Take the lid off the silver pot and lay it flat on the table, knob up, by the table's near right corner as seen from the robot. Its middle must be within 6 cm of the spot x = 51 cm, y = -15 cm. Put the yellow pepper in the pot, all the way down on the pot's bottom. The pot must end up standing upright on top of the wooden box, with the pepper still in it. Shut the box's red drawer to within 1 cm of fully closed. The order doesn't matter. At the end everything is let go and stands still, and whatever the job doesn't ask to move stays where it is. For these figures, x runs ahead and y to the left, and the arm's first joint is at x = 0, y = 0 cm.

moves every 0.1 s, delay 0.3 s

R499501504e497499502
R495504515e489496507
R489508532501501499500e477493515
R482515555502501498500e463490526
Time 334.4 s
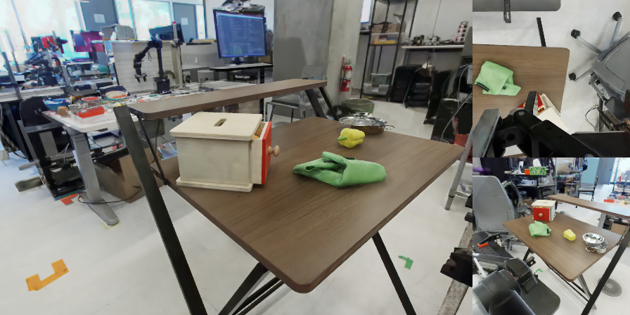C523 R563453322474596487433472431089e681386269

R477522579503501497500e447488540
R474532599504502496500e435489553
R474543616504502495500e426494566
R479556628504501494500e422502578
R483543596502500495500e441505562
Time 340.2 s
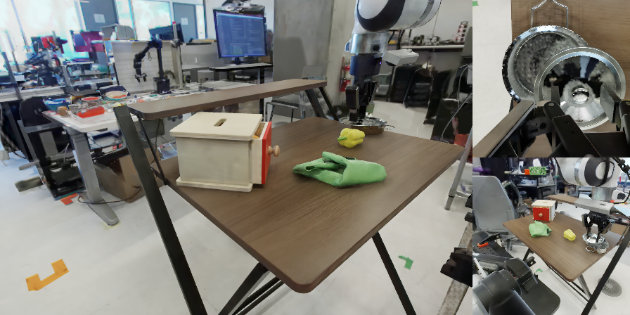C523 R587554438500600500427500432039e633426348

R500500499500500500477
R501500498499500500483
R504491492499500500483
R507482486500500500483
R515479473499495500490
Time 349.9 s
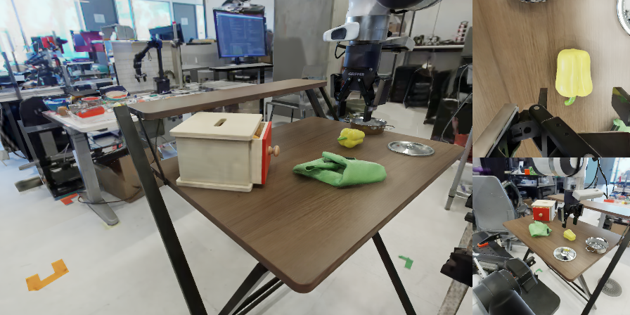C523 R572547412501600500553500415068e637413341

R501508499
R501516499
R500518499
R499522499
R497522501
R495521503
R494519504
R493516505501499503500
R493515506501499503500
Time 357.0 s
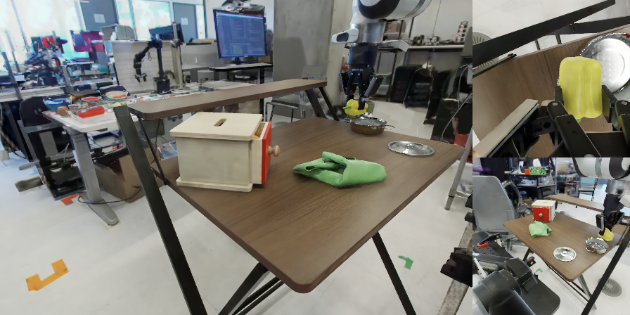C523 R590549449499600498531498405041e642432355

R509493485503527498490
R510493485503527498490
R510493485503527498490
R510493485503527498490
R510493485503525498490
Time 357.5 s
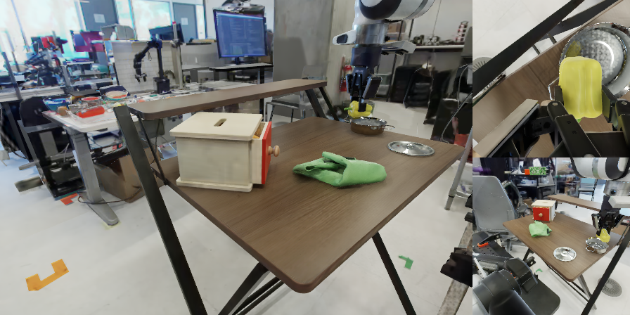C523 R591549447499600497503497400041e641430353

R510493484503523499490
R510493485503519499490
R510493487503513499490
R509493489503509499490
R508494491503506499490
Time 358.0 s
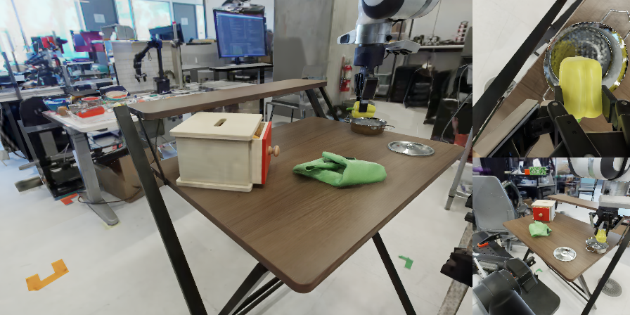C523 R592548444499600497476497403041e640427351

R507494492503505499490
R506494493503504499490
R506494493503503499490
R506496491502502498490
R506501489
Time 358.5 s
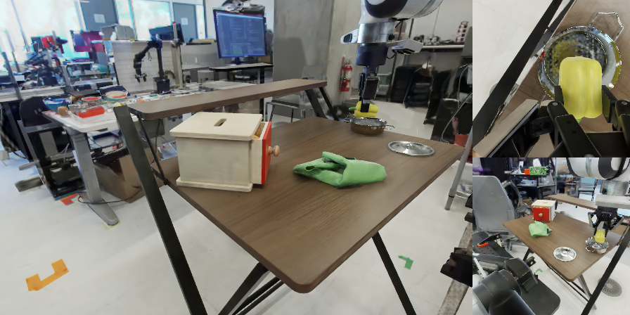C523 R592547444499600499470498404041e640424350

R505505489
R504508492
R503507496
R502504500
R501501503
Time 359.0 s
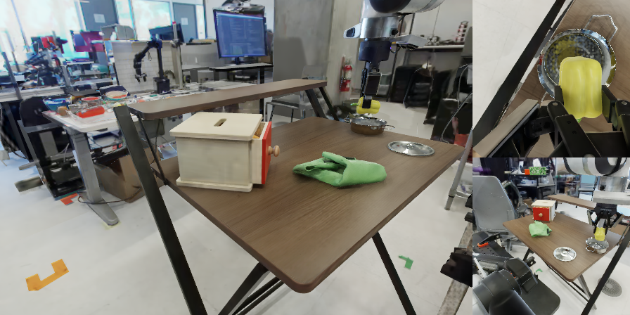C523 R593546441500600500469500405041e640421348

R499500504
R499500504
R499500504
R499500503
R498500503
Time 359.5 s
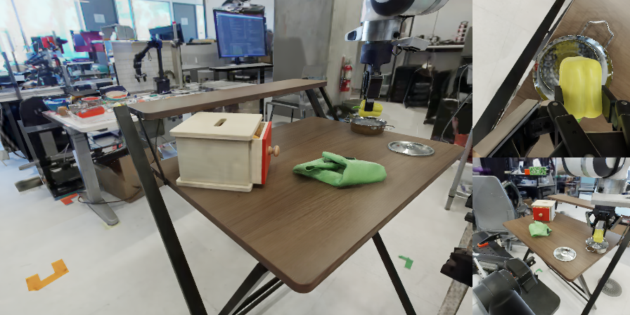C523 R594547440501600500469500405041e640421348

R498500503
R498501502
R499502501
R499503500
R499503500
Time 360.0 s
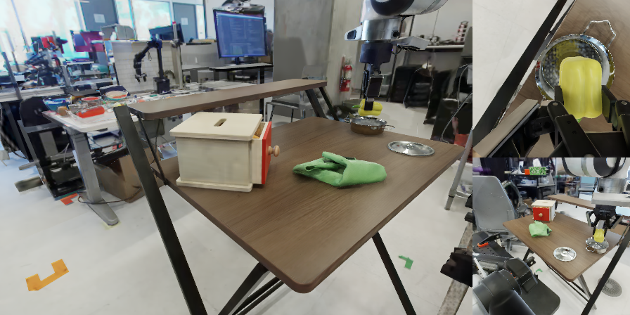C523 R594546441501600500469501405041e640421348

R499502500
hold
R502509500
R504515501
R504514501
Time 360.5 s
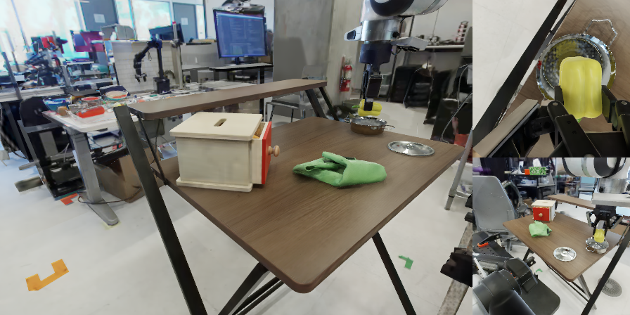C523 R594547441501600500469500405041e640422348

R504516502
R504515503
R503514503
R502511503
R502510503
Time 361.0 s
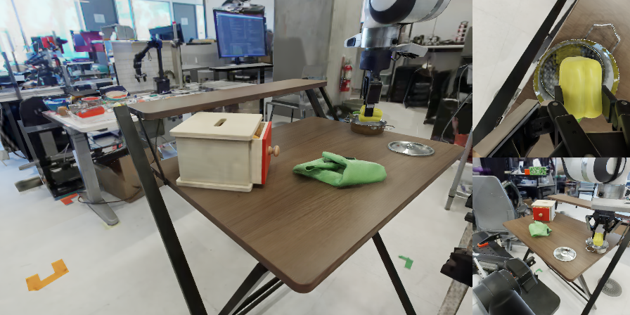C523 R595552440501600499469499405041e639424350

R502509504
R502509504
R503509503
R503508503
R502505503
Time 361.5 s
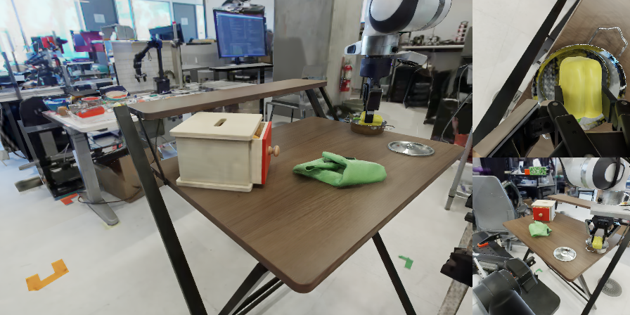C523 R596556440501600498469499405041e639426351

R502502503
R502502503
R502502503
R502502502
R502501501
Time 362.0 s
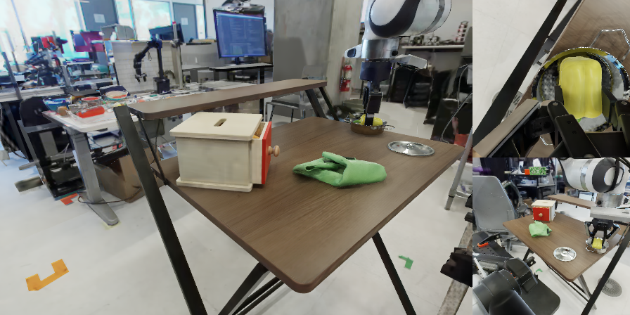C523 R596557441501600499469499405041e639427351

R502501500
R502501499
R501501499
R501501499
R501501498
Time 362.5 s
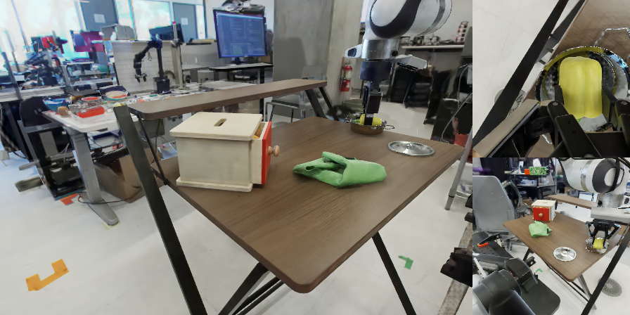C523 R596557441500600500469500405041e639427352

R501501498
R501501498
R501501498
R501501498500500500514
R501501498500500500514
R501493498500500500514
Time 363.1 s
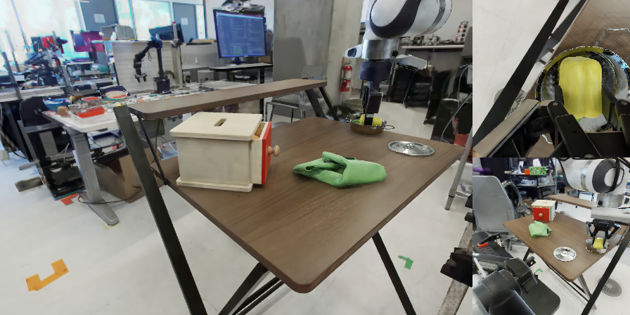C523 R596558441500600500469500405040e639427352

R500484499500501500507
R498471501
R498461501
R499464500
R500471496
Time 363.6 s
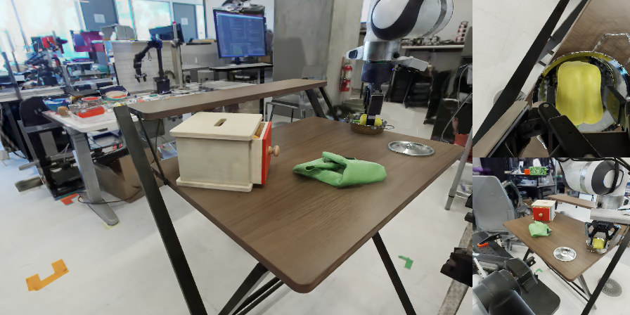C523 R597558441500600500469500405054e640427351

R501480493
R501486491497500499500
R501488492497501499500
R500489494
R499491496
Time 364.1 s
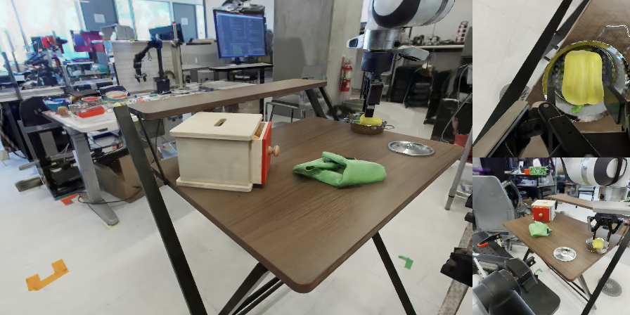C523 R596552443500600502469502405054e640424350

R498494497
R497498497
R497501498
R497502499
R498502500
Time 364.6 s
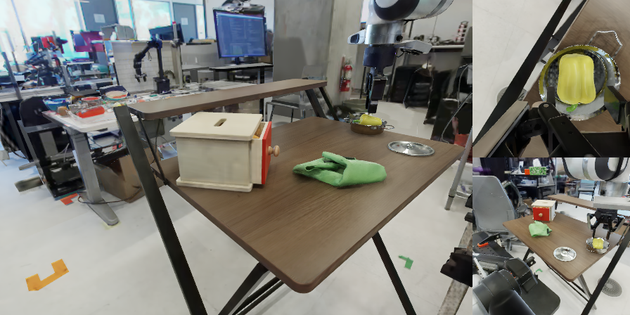C523 R597548441501600500469501405054e640422349

R498501501
R499501502
R499501502
R499501502
R499501502
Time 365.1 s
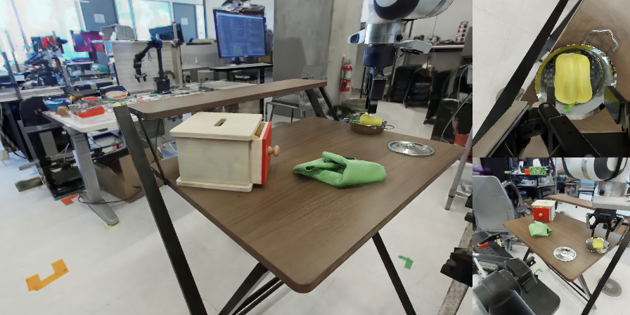C523 R597548441501600500469500405054e640422349

R499501502
R499501502
R499501502
R499501502
R496502491500499501471
R493502480500499501471
R491504470500499501475
R492503466501499500484
R495499471501499500494
R499501478
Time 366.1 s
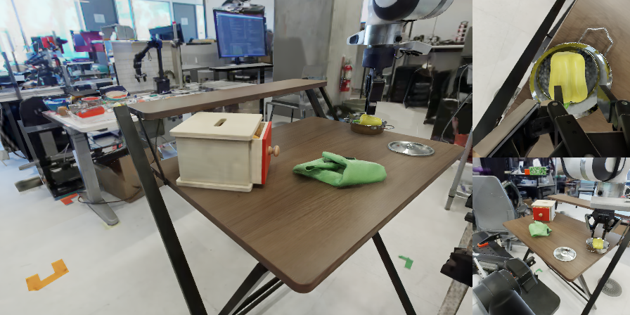C523 R595550437500600499469499405031e640421348

R502504485
R504504491
R505507495
R504507498
R503508499
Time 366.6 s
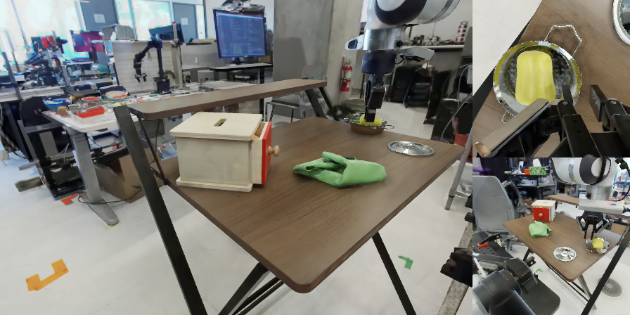C523 R592553430500600498470498405025e639419346

R503507500
R503509501
R503511502
R503512503
R503512503
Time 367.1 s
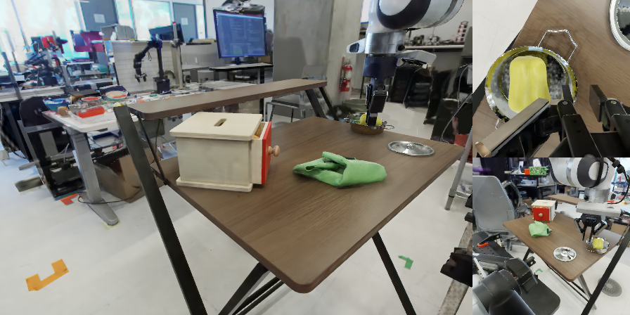C523 R592554429500600498470498405025e639419346

R503509503
R503507504
R503504504
R503503505
R503503505
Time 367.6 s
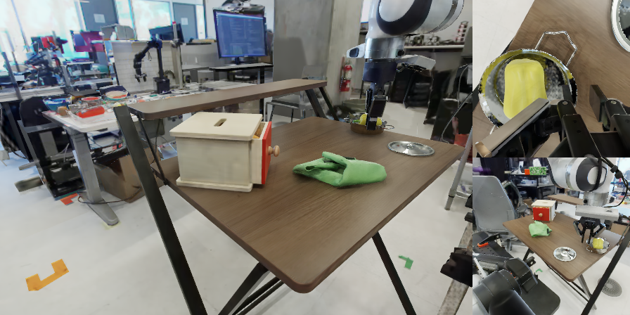C523 R592557428500600498470498405025e638420347

R503503505
R503503504
R502502502
hold
hold
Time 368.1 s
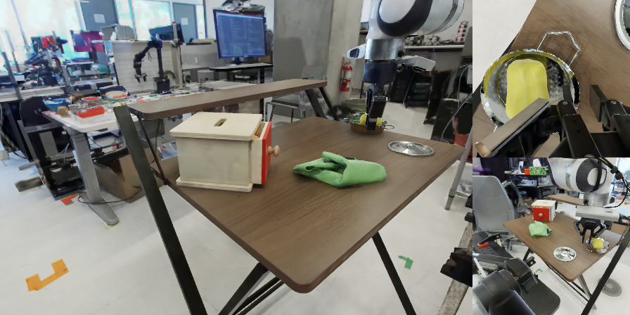C523 R593558429500600499469499405025e638421347

hold
hold
hold
R500500499500500500475
R500500499500500500475
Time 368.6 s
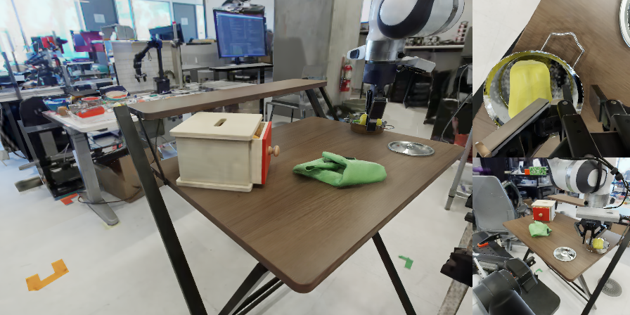C523 R593558429500600500470500405025e638421347

R500499499500500500479
R500499499500500500489
R500499499500500500493
R500499499500500500493
R498486498500500500493
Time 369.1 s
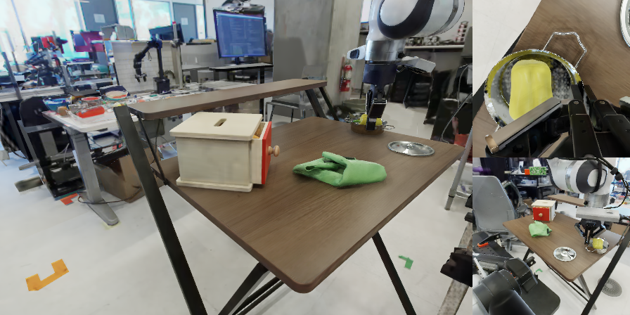C523 R593558429500600500470500405008e638420347

R497474496
R482460487
R468449476
R455444464
R448443457
R447445454498498499493
R449449455498498499493
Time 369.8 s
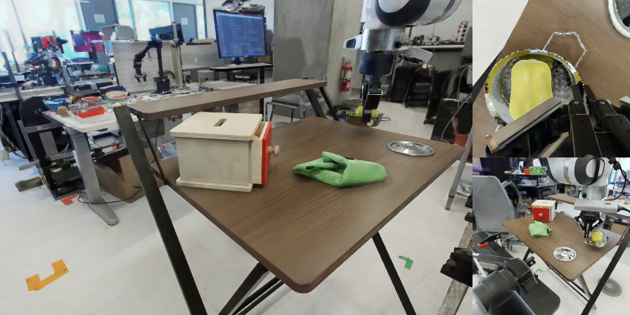C523 R584548427499600502470502405008e637416343

R457458461498498498493
R465467466498499498493
R469473471498499498493
R479480480498499498493
R477483481498499498493
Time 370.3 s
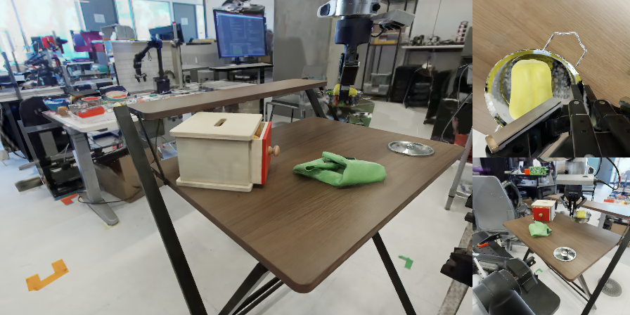C523 R561531411499600502472502404008e632408333

R473483481
R466482479
R471484482498499499493
R468486482
R467489481498498498493
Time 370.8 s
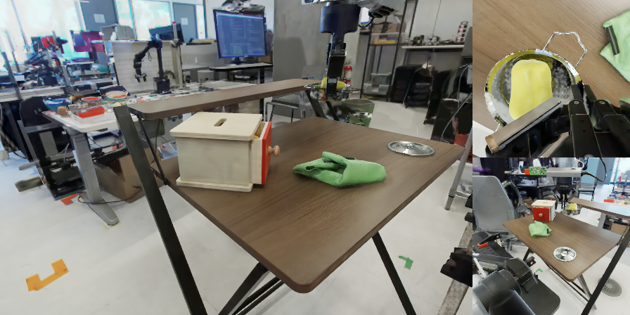C523 R550527403499600502473501404008e629407329

R463490480498498498493
R468493484
R465496484
R463498484
R459499482498499499493
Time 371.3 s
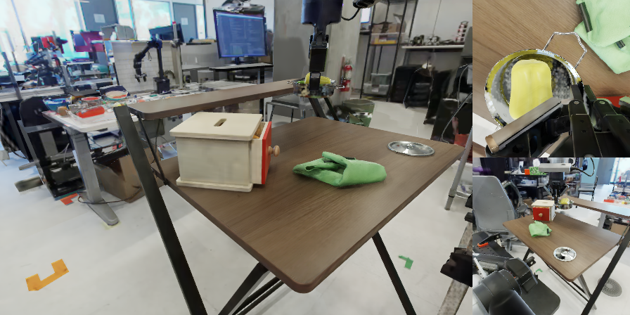C523 R539524395499600502475501403008e625408326

R465499485
R464499484
R463498484498499498493
R459497482498499498493
R465497486
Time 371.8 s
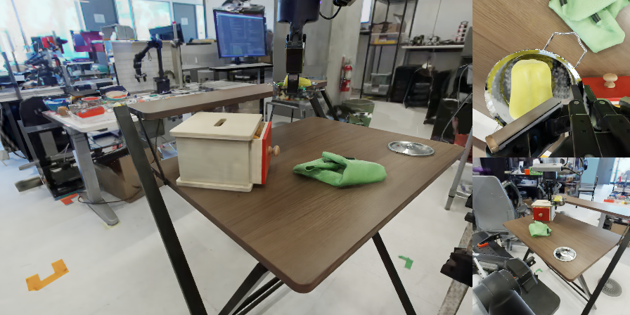C523 R527524387499600502476501403008e619411325

R463498485
R462499484498499498493
R458498482
R464499485
R463500485498499499493
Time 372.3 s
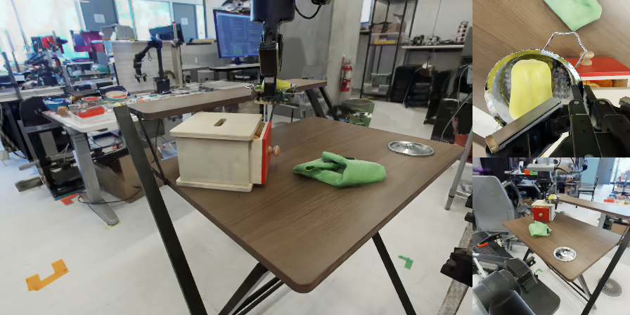C523 R513524378499600501477501403008e613416323

R463501485
R463501486
R467501487
R472505490
R477507494
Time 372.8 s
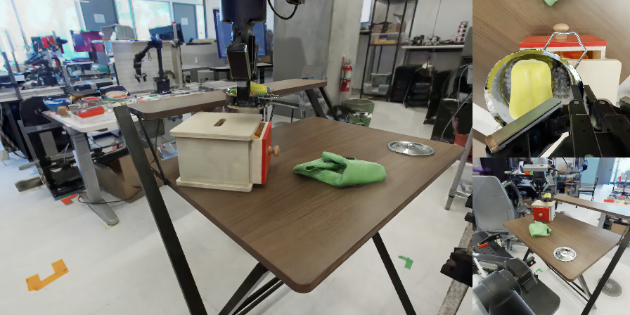C523 R501524371499600501478501402008e607422322

R482508497
R485507499
R488505499
R490502500
R493502501
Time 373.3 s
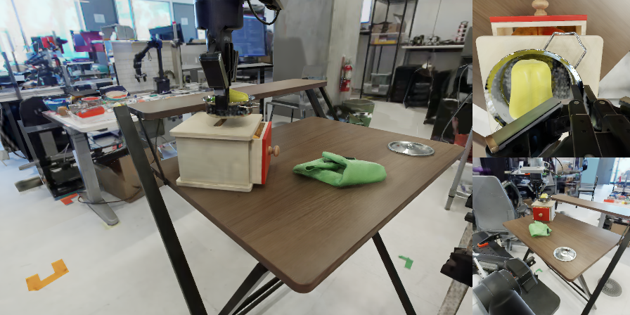C523 R493528367499600501478501402008e601429321

R495503502
R496505502
R497505502
R497503502
R497500502
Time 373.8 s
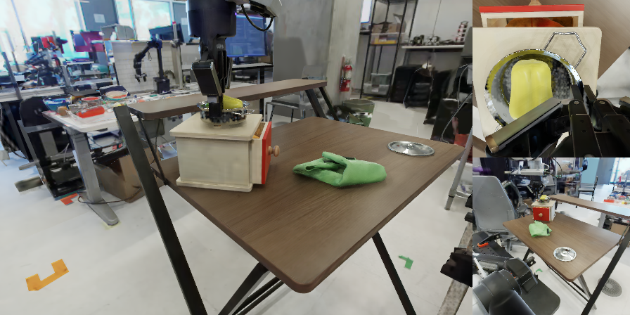C523 R491530366499600501478500402008e600432321

R498500502
R498500501
R498500501
R498500501
R498500501
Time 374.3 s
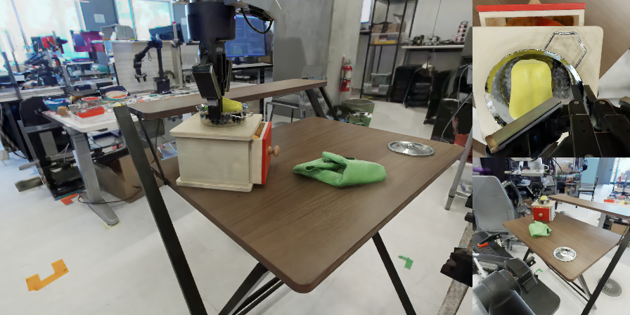C523 R491530366499600501478501402008e599433321

R498500501
hold
hold
hold
hold
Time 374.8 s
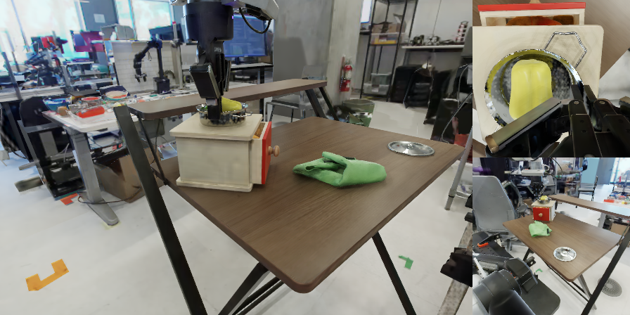C523 R491530367500600500478500402008e599435321

hold
R501500500500499500514
R501500499500499500513
R501500500500499500512
hold
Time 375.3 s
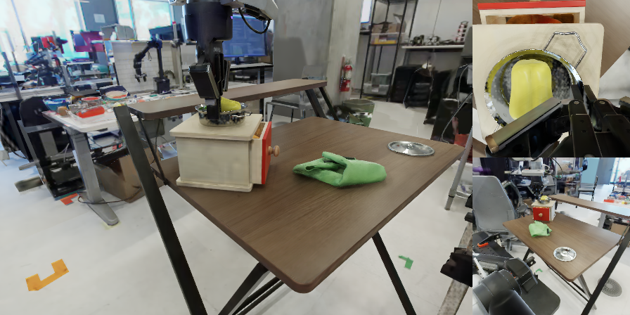C523 R490530367500600500478500402008e598435321

R501498501
R501497501
R501497501
R500497500
R500497500
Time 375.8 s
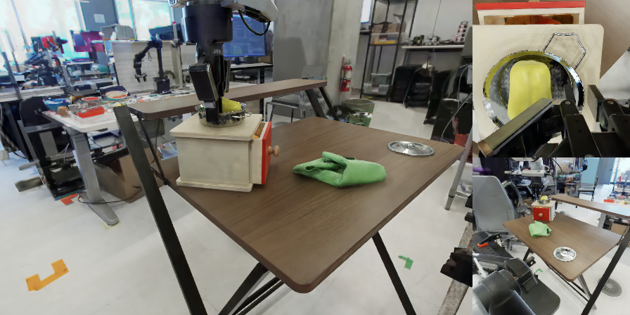C523 R491531367500600499478500402021e598436321

R500497500
R500498500
R501487500
R501478500
R517470502501500503500
R533465503501500505500
R548475504501500509500
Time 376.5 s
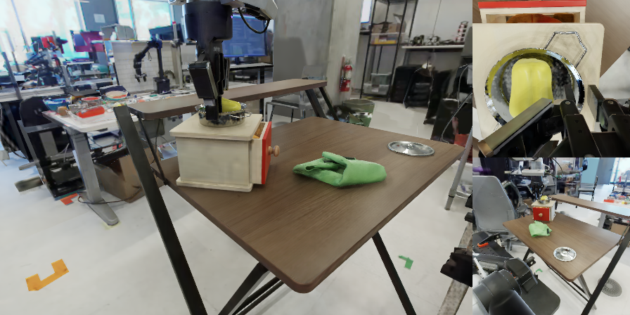C523 R490527367499600500479500402021e601431321

R559486502502500512500
R566496499502501514500
R557502493500501510500
R557506490500501511500
R554507491501502513500
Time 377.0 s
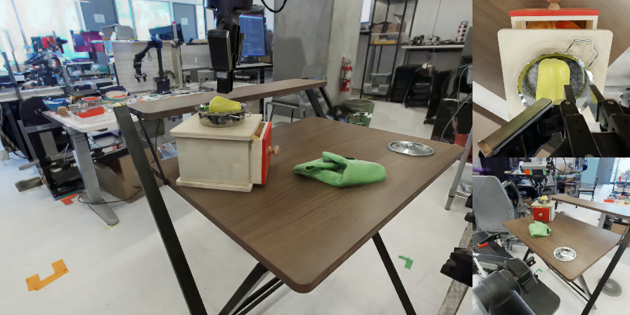C523 R501519372486599505479502402021e612417321

R556509494502502516500
R547507495501502512500
R542516495502502512500
R533524495502502514500
R530535495502502516500
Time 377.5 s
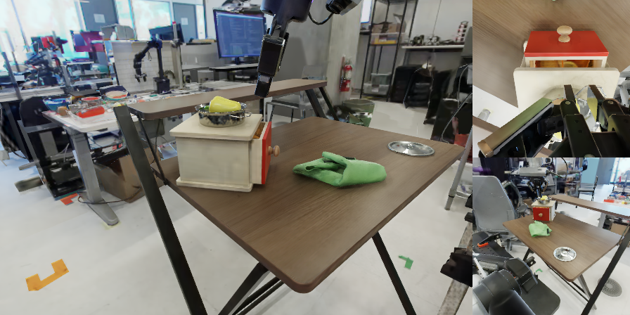C523 R516523372470595507479501402021e624405322

R524529496501502512500
R517534499501502510500
R507538501501502509500
R502538501501503508500
R492533503500503506500
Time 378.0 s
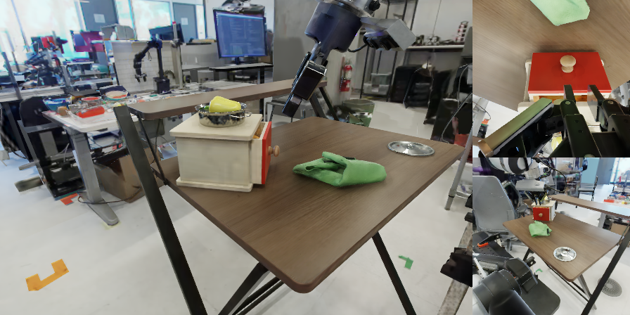C523 R525533371457590510480501402021e629405326

R483526505500502504500
R476515509500502503500
R471507511500502502500
R472505512
R476506512
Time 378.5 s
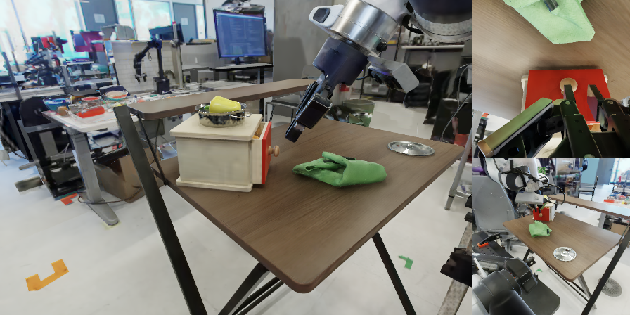C523 R523542370452587510479500402021e626411331

R481507510499503499500
R488508509499503499500
R490508508499504499500
R490508508499504499500
R490508508498504499500
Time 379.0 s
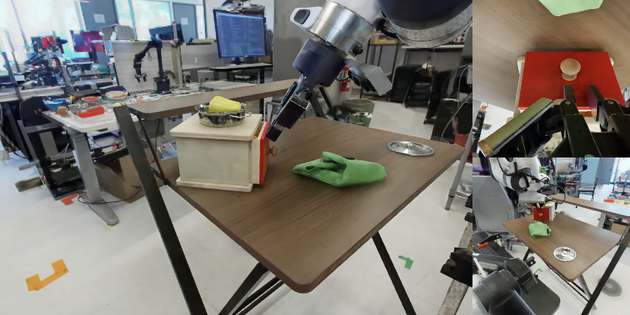C523 R515541372450586511481501402021e622414332

R488507507498504499500
R489507507498504499500
R492507507498504499500
R494507506498504499500
R497507505498504499500
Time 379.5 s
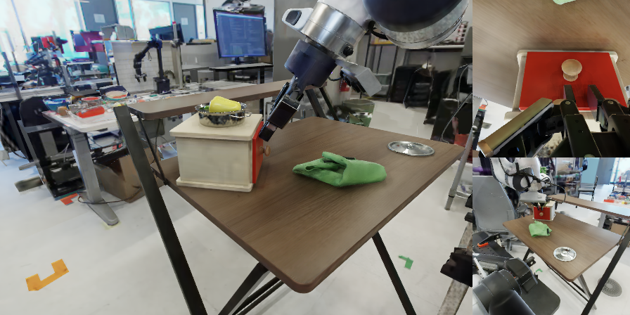C523 R512542373450586511481502402021e620415331

R498507505498504499500
R498507505498504499500
R498507505498504499500
R498507504498504499500
R498505502498503500500
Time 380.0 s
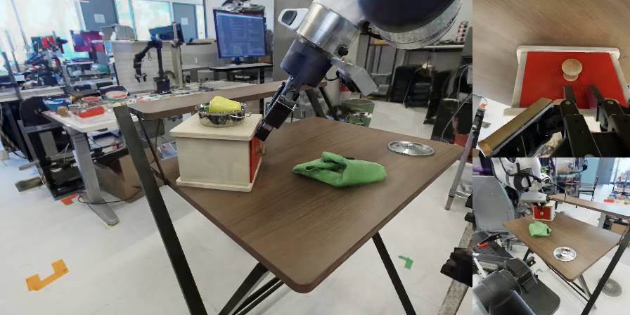C523 R511542373451586511481501402021e619416331

R499503501
hold
hold
hold
hold
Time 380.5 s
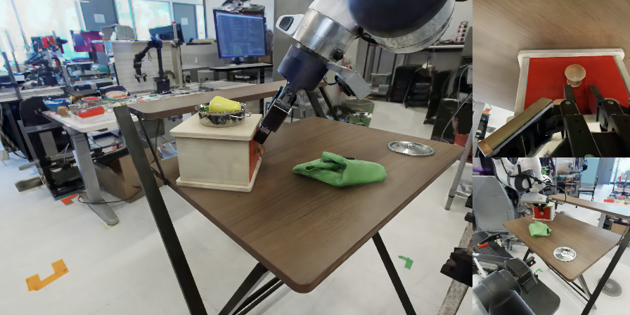C523 R511544374451587511477500403021e618417331

hold
hold
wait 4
R513495496500499500540
R525491493500499500540
R539478490501499500540
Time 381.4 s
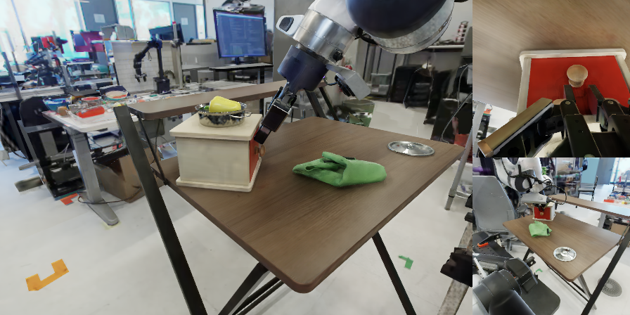C523 R511544375451587511477500403021e619417332

R550464488502499499540
R549456488503498499540
R546453488503498499537
R536466488503497498528
R527481490503497497519
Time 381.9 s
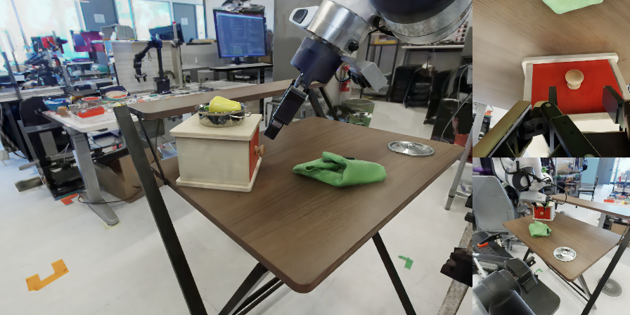C523 R518537373450586510475497403060e625412332

R519494491502497497510
R513500492502497498500
R511501493501498498500
R510500495502498498500
R508498497
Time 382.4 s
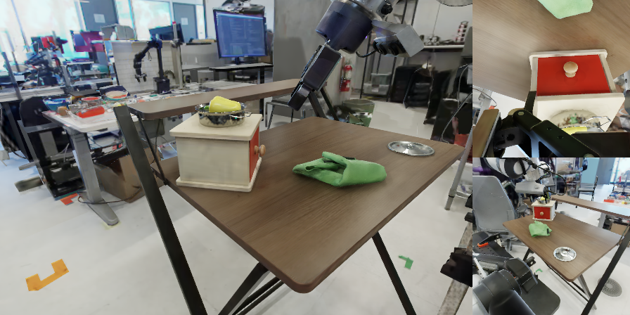C523 R525529371450586511476498403089e634403328

R506497499
R503497500
R502499501
hold
R500501502
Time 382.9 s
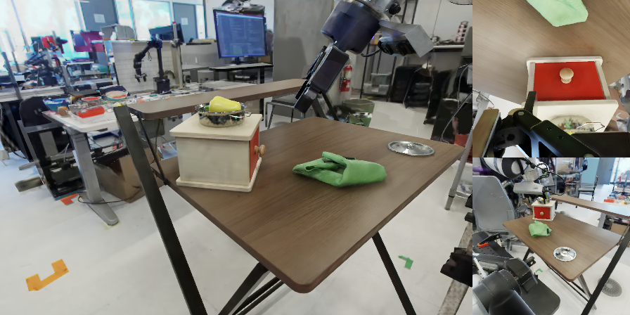C523 R527529370451587511478500403089e634403327

R498502501
R498501500
R497501500
R497500500
R497500500
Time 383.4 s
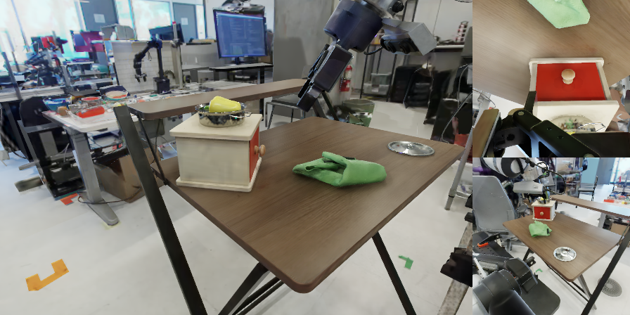C523 R528529370452587511477500403089e634402326

R498500501
R498500502
R498500502
R498500502
R498500501
